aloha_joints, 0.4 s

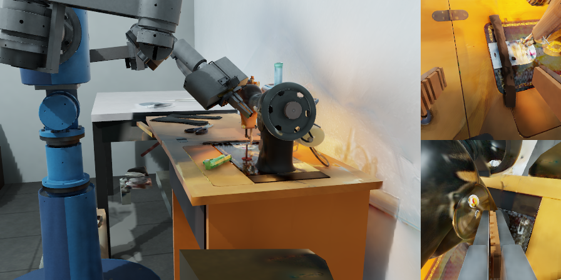R joints -11 73 -99 -145 -120 -37, 454 -332 139, 53 -59 -61, -85 -41 -34, 0. L joints -6 90 -87 -60 74 -84, 454 13 141, 58 -26 -77, -20 -96 17, 67. Camera 149 -1224 269, 23 95 -21, 97 -24 0
[-0.112, 1.564, -1.527, -1.056, 1.283, -1.467, 0.98, -0.185, 1.275, -1.722, -2.530, -2.087, -0.638, 0.00]

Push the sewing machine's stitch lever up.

[-0.112, 1.564, -1.527, -1.056, 1.283, -1.467, 1.00, -0.130, 1.323, -1.844, -2.402, -2.218, -0.517, 0.81]
